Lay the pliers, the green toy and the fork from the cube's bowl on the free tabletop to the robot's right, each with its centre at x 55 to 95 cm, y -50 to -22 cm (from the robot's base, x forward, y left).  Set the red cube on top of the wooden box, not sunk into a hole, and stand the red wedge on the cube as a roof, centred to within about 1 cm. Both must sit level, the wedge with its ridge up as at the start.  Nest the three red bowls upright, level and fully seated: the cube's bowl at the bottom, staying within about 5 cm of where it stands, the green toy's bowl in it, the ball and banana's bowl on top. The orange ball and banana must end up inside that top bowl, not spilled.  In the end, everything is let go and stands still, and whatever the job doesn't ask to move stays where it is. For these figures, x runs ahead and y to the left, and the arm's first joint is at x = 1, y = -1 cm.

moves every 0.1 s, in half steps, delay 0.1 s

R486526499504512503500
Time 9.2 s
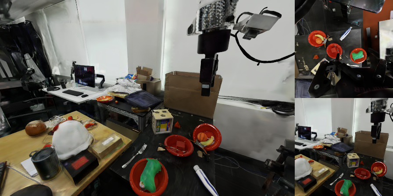C521 R549529335514599500443508418087e640420282

R471552498509522504500
R458576498513530507500
R451590497515534506500
R452590499515534506500
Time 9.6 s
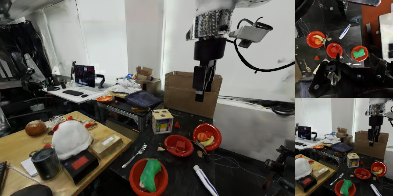C521 R545535334512599502435509425087e637421285

R450588500515534506500
R449588498515534506500
R449584498515534506500
R446584498516534507500
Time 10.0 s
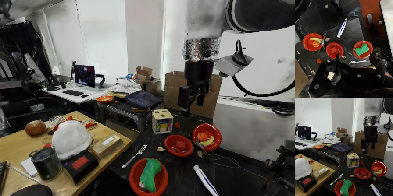C521 R540547334510599507424512436087e630423290

R443584500516536507500
R445576500516534507500
R442578502516536507500
R441580505516538507500
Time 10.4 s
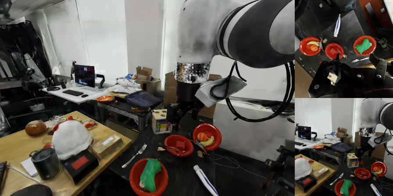C521 R533561333509599513413514453087e621427296

R447568507513532507500
R445572507516536507500
R443576508516540509500
R452560508516532507500
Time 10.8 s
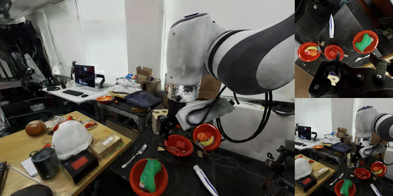C521 R527571332509598518406515470087e612433299

R448566506516532507500
R445572507516534507500
R448564508516532507500
R445574507516532507500
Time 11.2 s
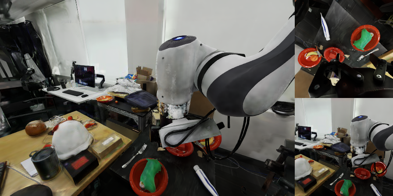C521 R522581332510597523402514488087e603439300

R442580507516534509500
R443578508516532509500
R440582508516532507500
R439586509516532507500
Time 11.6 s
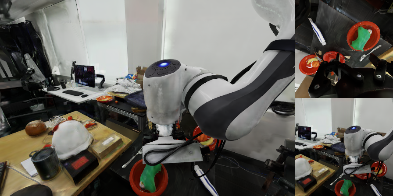C521 R517590332512596527401511503087e595446300

R437588510517532506500
R438586511517532506500
R444580510519528506500
R451568511516526505500
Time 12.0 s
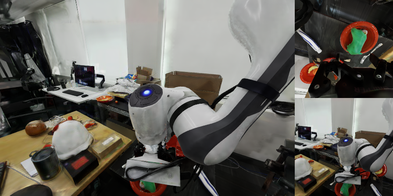C521 R509603331513594530403506521087e585459298

R458554511515522503500
R467538511512518500500
R472530511512516500500
R477524508509514500500
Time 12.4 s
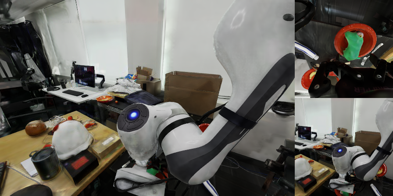C521 R504612331514593534405503531087e579468296

R481520506509512500500
R484520504506512499500
R486518503506512499500
R486518503506512499500
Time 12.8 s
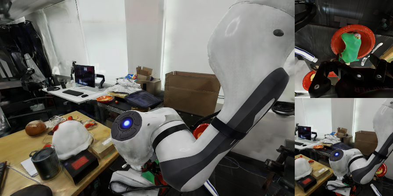C521 R501615332515592536407501536087e577472295

R488518502506512499500
R490514503504510500500
R494508501504506498500
R496504502
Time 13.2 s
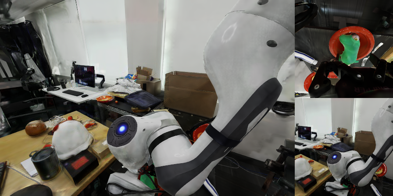C521 R500617332516592537408500539087e576476294

hold
hold
hold
hold
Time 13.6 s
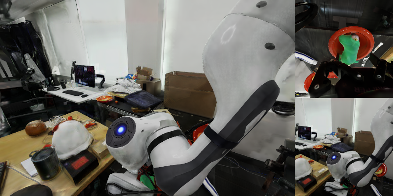C521 R500618332516592537408500540087e575476294

hold
hold
hold
hold
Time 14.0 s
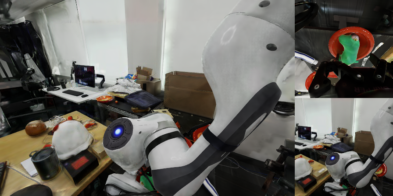C521 R499618332517591537409501541087e575477293

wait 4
R501520511500504500500
R504540520500508500500
R507564530500508500500
R509582536499506503500
R508582535
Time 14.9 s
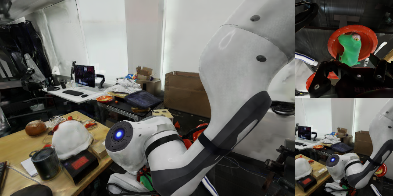C521 R501621334519591537410501543087e574480293

R503576530
R498562522498500505490
R497550515498500505490
R491532509498500505492
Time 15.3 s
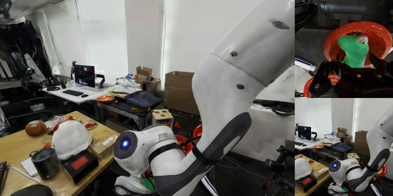C521 R504633339521590537411502545081e573489296

R489518504498500505500
R488508502498500505500
R489504501498500505500
R491504500498500505460
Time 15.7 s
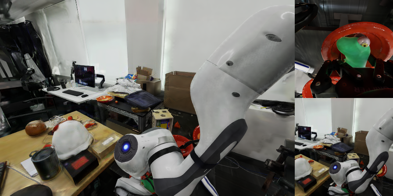C521 R504635340521590537411502545077e572491296

R494506501498500505460
R496506500498500505460
R498506501497500504460
R500506500499500503460
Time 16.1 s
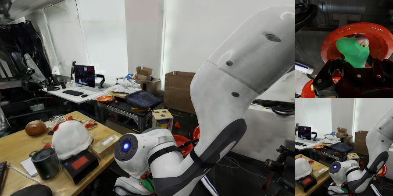C521 R503635340519591537411501545065e572491296

R502506499498500501460
R503506496
R503506496
R503506496
R503506496
R505486497
R509468495
R511442494
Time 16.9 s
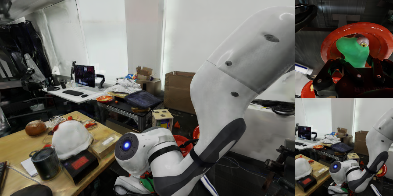C521 R503635340519591537411500545065e573491297

R512416493
R512384493
R513362495
R517366493
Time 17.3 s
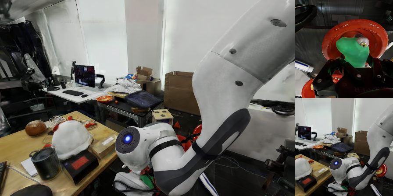C521 R502629341517592536411498545065e573486297

R523380492499498494490
R528414489500498491490
R531442490499498489490
R529460491499498489490
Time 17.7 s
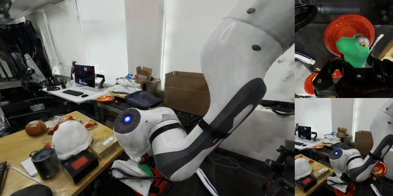C521 R501616341515592536411496546065e576476296

R526468493501498490490
R522468495501498490490
R518466495500498491490
R513466495501498493490
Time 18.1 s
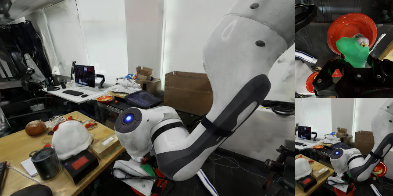C521 R503616340517592536411498546065e576474296

R509474495
R507484496
R505496497
R503504501
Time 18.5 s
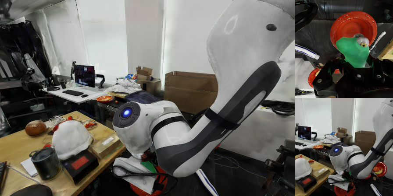C521 R504611339519591537411500545065e578471295

R499508503
R497506504
R494506506
R494504506
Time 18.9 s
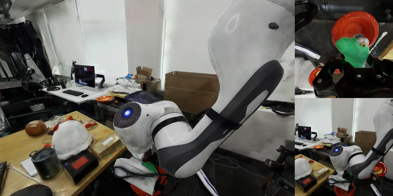C521 R505611339519591536411501545065e578470295

R494504506
R494504506
R493506504
R492506502
R494506501
R494504501
R494504501
R494502501
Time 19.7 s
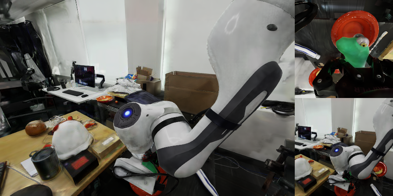C521 R505612339519591536411501545065e578471295

R496502500
hold
hold
hold
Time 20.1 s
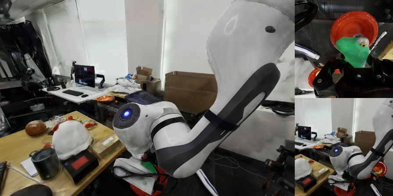C521 R504612340519591537411500545065e577471295

hold
R520498523498496501490
R538498545498494501490
R540498544497494499490
R556496552496494500490
R562490555494492501490
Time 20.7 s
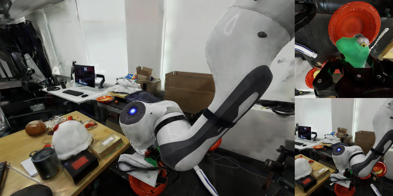C521 R507613345518591537410500544065e578471297

R572486561494490501490
R564482547495490498490
R567478548495490498490
R569478547496488500490
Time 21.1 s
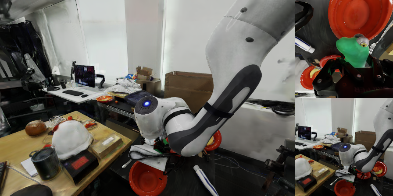C521 R513614355516592535409500541065e580470302

R573478554496488500490
R566480541496490500490
R567480543496490500490
R568480545496488500490
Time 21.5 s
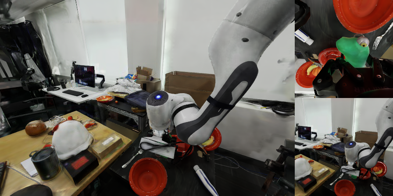C521 R521614365514593533407501538065e583467308

R572480552495488498490
R562482539495490498490
R563482541496490500490
R564482542494488501490
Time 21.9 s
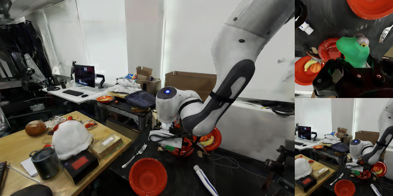C521 R529613373513594532406501535065e586465312

R571482550494488501490
R560482538496490500490
R562482542496490500490
R562484542495488498490
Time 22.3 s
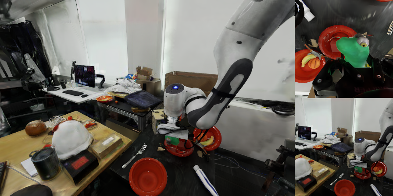C521 R536613383511594531405501531065e590464318

R567484548493488499490
R556484535494490501490
R556486535494490501490
R556486535492488502490
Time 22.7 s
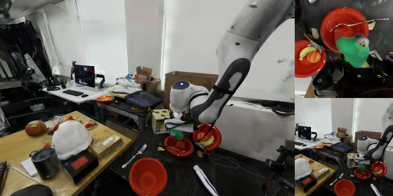C521 R546613394510595530404502527065e595464324

R560486542492488502490
R550486529494490501490
R551486536494490501490
R550486537492490502490
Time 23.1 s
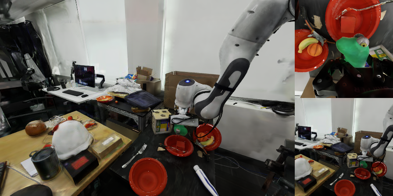C521 R554613403509596528403502523065e600464330

R553486546492488502490
R541486537492490502490
R542488543495492503490
R541490546493492504490
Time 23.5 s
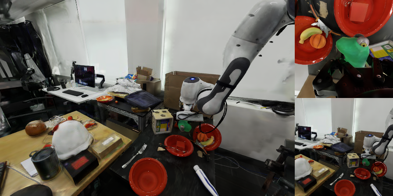C521 R562612411508596526402503519065e607464336

R545492553493490504490
R535494543493492504490
R540498549494492501490
R541502550494492501490
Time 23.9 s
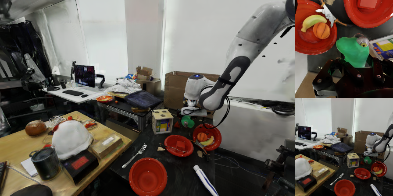C521 R570611419505597525401502515065e614465341

R545506557492490502490
R536506544493494499490
R539510550493494499490
R541512553493492499490
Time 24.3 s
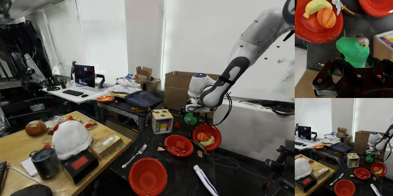C521 R578611428503597523401501512065e621467346

R544514560491492500490
R536512549491494500490
R540518551491492500490
R539524554491492500490
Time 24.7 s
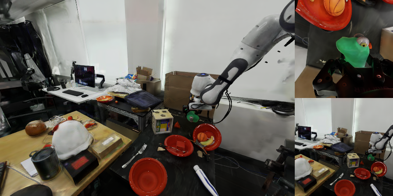C521 R584612436503598522400501509065e626471349

R543530561491490500490
R531526549491492500490
R532534551491492500490
R531540552491492500490
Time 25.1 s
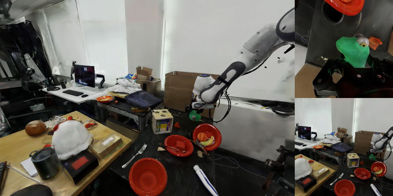C521 R593616445502598519400501504065e633478354

R531542552492492502490
R532552553492492502490
R530556550492492502490
R520550541494494501490
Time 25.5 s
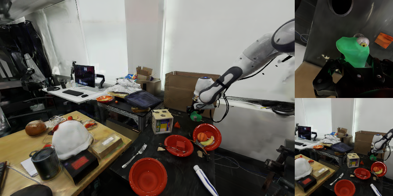C521 R598622451501599517400501500065e636485357

R509548529
R501544518
R497540511
R498532508
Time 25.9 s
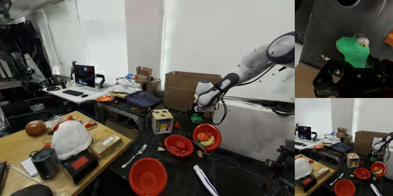C521 R601630456500599516400500497065e638496358

R499526507
R498520505
R497516504
R496516502
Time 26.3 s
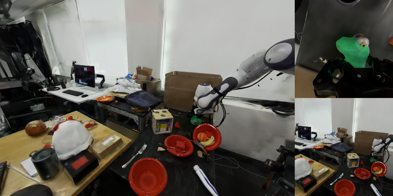C521 R602635456500599516400500497065e638502359

R496514500
R495512498
R495506498
R496500500
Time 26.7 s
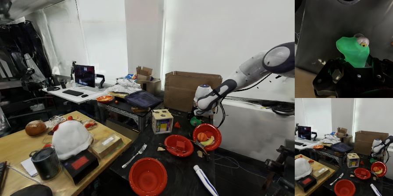C521 R602638456499599516400500497065e638504358

R497498499
R497496499
R497496499496502500517
R497498499497500499517
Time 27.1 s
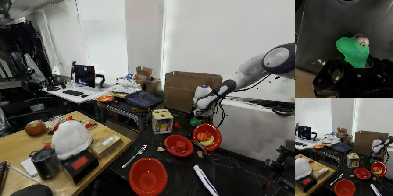C521 R601638456500599515400500497065e638505358

R499500498498500501517
R502502499500500500512
R504504498
R504502498
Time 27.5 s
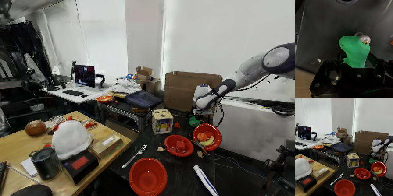C521 R601637456500599514400500497082e638505358

hold
hold
hold
hold
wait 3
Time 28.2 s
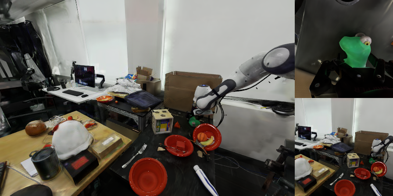C521 R601638456500599514400500497082e638504358

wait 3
R499470498
R500442496
R498418488501492502500
R494404476501484502500
R478418451501474502500
R462440427501466502500
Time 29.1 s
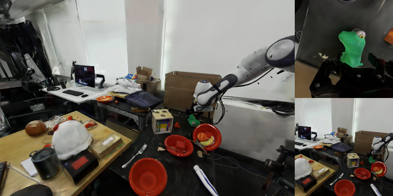C521 R600630458499599516400499495082e638499359

R455460413501464502500
R447474404502462504500
R447478404502462504500
R449478407502462504500
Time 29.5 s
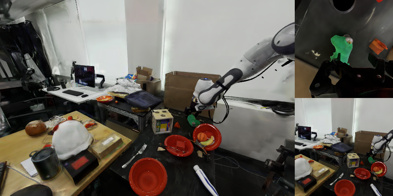C521 R593624450494598517402498479082e639489358

R448478410504462503500
R446476411504462503500
R447476413504462503500
R446476413505460502500
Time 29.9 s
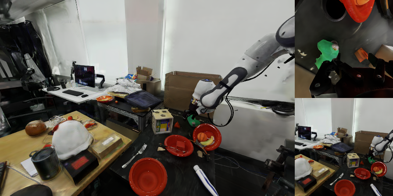C521 R582623437487598517409495459082e638483356

R444476414505460502500
R449476419505462502500
R447476420506460503489
R447476420506458503489
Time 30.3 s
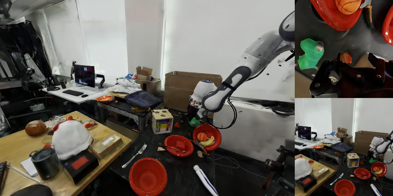C521 R573622427483597516417494444082e637479355

R452478426506462503491
R450478425506460503493
R447478424508458502493
R453480435508462502494
